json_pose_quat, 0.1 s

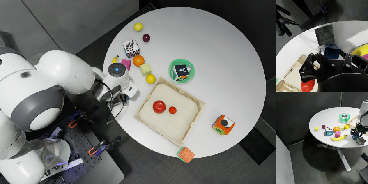R 460 40 33, -1 0 -100, 49 87 -1, 78. Camera 340 -255 1063, 18 24 -95, 78 -63 -1
{"arm": {"position": [0.460, 0.040, 0.033], "rotation": [0.004, -0.253, -0.967, 0.004], "gripper": 0.078}}

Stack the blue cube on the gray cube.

{"arm": {"position": [0.464, 0.039, 0.029], "rotation": [-0.003, -0.259, -0.966, -0.002], "gripper": 0.077}}
